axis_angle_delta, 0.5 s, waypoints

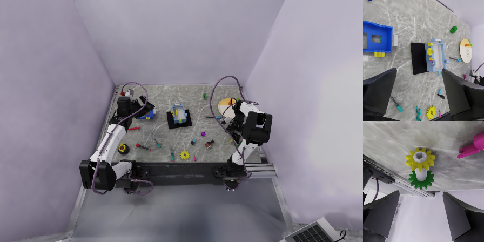R 200 -394 71, -36 -3 -93, 69 -69 -24, 81. L 338 209 228, 83 -33 -46, 1 -80 60, 86. Camera -196 22 937, 53 -3 -85, -2 -100 2

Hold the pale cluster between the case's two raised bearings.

right position: -1.1 0.0 -1.9; rotation: 0.46 -0.88 -0.06 1.8; gripper: 8.1
left position: 0.0 0.0 0.0
